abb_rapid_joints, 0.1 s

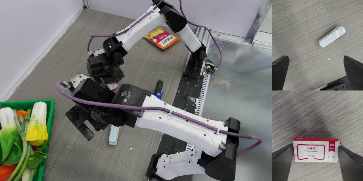R joints 46 127 100 -55 26 74, 344 -15 39, 40 -21 -89, -50 -87 -1, 70. L joints 0 59 68 -61 18 14, 239 262 242, 58 -31 -75, -38 -92 9, 86. Camera 4 561 868, 20 -57 -80, -94 -34 0
T_ROB_R: MoveAbsJ [45.6,126.7,99.8,-55.4,25.8,74.0], vmax, fine, tool0;
T_ROB_R: g_MoveTo 69.5;
T_ROB_L: MoveAbsJ [0.2,59.1,68.0,-60.6,18.1,14.4], vmax, fine, tool0;
T_ROB_L: g_MoveTo 85.8;

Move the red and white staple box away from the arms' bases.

T_ROB_R: MoveAbsJ [45.0,128.4,100.3,-55.5,26.1,73.3], vmax, fine, tool0;
T_ROB_R: g_MoveTo 66.2;
